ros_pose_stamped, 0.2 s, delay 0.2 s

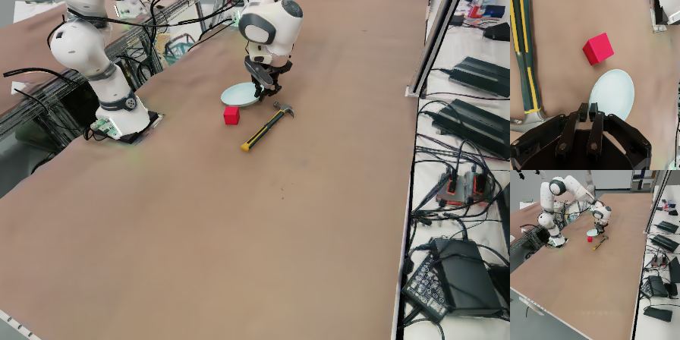R 435 280 47, -42 8 -90, -88 23 43, 4. Camera 848 -537 646, -34 57 -75, 91 41 -11
pose: {position: {x: 0.4349, y: 0.2797, z: 0.0471}, orientation: {x: 0.599, y: -0.770, z: -0.165, w: 0.143}}
gripper: {position: 0.0037}

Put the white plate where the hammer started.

pose: {position: {x: 0.4310, y: 0.2846, z: 0.0353}, orientation: {x: 0.596, y: -0.778, z: -0.158, w: 0.122}}
gripper: {position: 0.0003}
